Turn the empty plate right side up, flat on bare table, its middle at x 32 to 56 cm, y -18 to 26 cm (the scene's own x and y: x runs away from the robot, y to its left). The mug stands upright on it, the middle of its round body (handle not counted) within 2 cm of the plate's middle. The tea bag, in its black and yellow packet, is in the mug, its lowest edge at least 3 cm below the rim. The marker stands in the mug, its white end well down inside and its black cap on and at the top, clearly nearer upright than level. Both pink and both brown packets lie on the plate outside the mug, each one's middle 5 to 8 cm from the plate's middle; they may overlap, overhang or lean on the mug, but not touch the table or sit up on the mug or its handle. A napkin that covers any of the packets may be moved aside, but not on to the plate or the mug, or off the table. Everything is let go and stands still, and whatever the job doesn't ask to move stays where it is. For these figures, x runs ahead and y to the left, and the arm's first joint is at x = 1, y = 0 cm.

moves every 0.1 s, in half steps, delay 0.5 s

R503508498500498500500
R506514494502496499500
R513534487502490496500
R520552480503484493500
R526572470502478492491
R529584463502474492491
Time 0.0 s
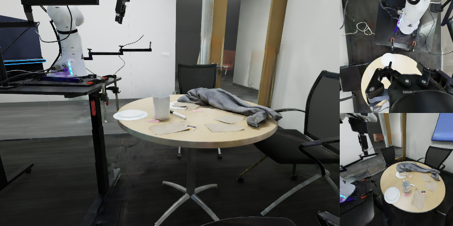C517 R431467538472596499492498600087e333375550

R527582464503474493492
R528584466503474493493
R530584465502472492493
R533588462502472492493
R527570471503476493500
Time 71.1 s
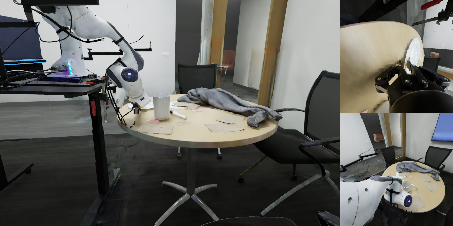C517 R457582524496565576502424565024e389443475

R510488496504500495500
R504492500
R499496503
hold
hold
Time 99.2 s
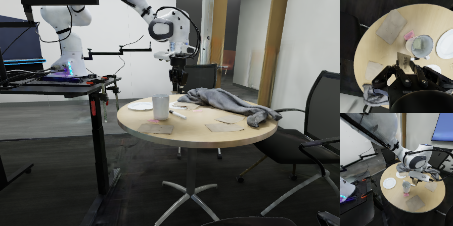C517 R509548486497600502452497588044e415416502

R447474550494510494490
R457474541493508493490
R456474542493508493490
R455474545493508493490
R449474551493508493490
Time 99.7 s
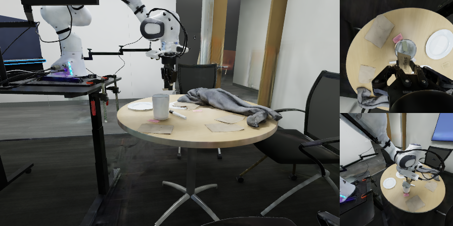C517 R498547498496600503456496590044e411407506

R463474542493506493490
R461472544493506493490
R462472545492506491490
R458474553492506491490
R467474542492504491490
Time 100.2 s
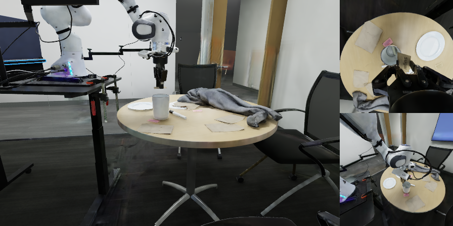C517 R486547508495600504461495592044e407400510

R467482542490504492490
R466490543492504491490
R472496542492504491490
R475516542492504491490
R481532538494504490490
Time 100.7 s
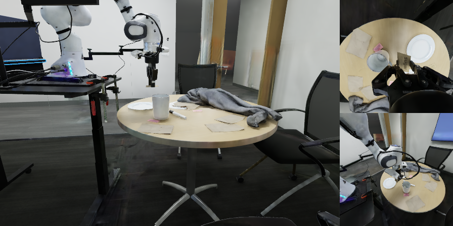C517 R475547519495600504466494594044e404394516

R494528528495502492490
R507546519497500492490
R519566512497500492490
R526578507499498491490e576562516
R532590506499498491490
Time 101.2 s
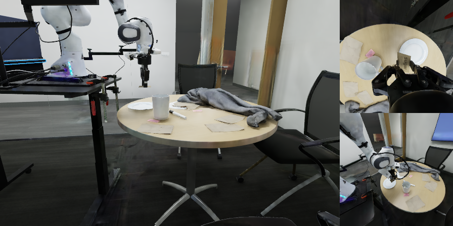C517 R464550529495600502469496595044e404391521

R539590506500496493490
R543584504500496493490
R546570502500496493490
R544558498499496491490
R542548499499496491490
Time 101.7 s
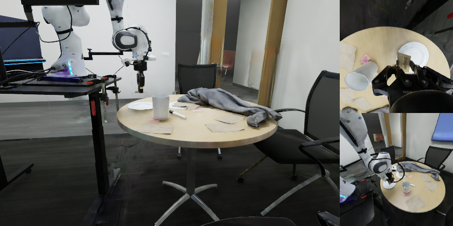C517 R458559532496600501472498596044e412395524

R540542500499496491490
R540536503497496492490
R540532503498496494490
R538526504500494493490
R538524504500494493490
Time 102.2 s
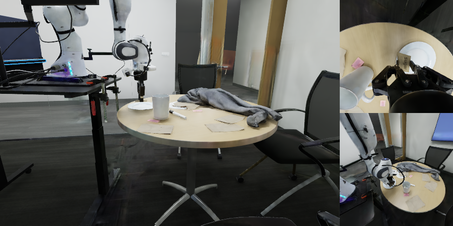C517 R458572532495600501472498596044e422405526

R536524501500496493490
R534524502500496493490
R535518504499496491490
R535514504499494491490
R537510505500494493490
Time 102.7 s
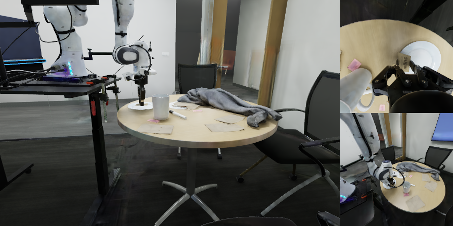C517 R459577532495600500472498596044e426410528

R535506506500494493490
R535504504500496493490
R534504505500496493490
R529506505501496494490
R519506504
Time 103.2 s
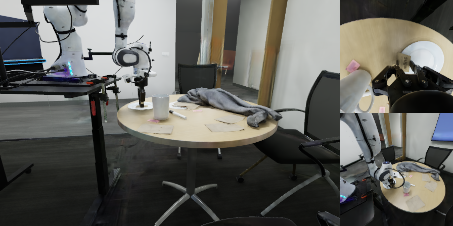C517 R459580532496600500472499596044e427413528

R509506504
R502502503
R499500503
hold
hold
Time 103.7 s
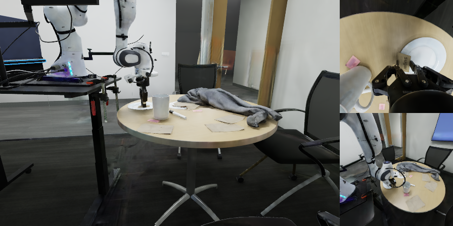C517 R463580532498600500470499596044e428413529

hold
R499496498
R499496498
R499496498
R499496498
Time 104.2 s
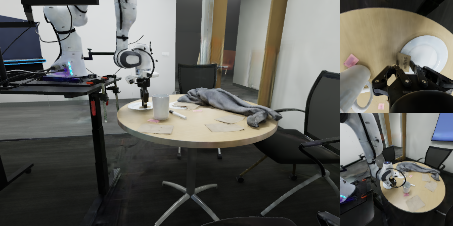C517 R463581532499600501470499595044e429415528

R499496498
hold
hold
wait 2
R497498499
R497498499
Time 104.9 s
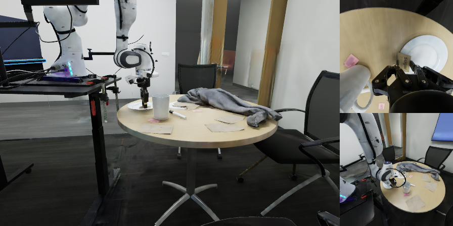C517 R464581532499600501470499595044e428415528

R497498499498500501514
R497498499498500501513
R497498499498500501513
R497498499498500501508
R496498500
R496500500
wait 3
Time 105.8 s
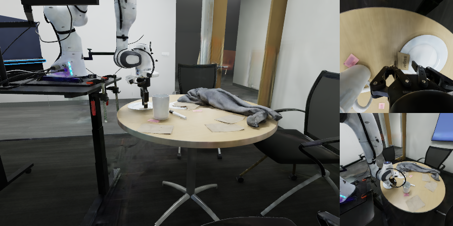C517 R464581532499600501470499596058e428414528

hold
hold
R502496499
R502490499
R501482497501496497500
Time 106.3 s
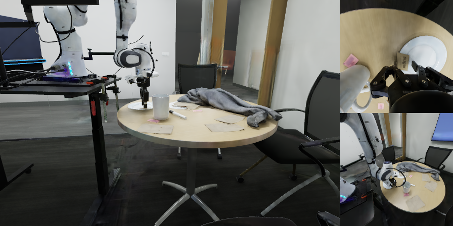C517 R463580533499600500470499595057e428414528

R498474494502494496500
R494468480504486495500
R492464465507478493500
R488462444510468489500
R486464429513462487500
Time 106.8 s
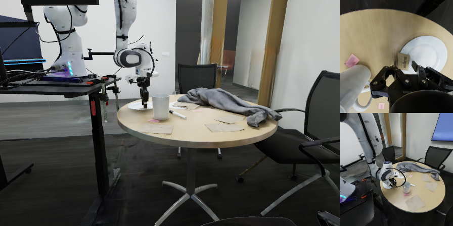C517 R463580532499600500470500595057e428414528

R485472417515458486500
R486480411515454483500
R491490430512462485500
R500496429512462485500
R509502433512460485500
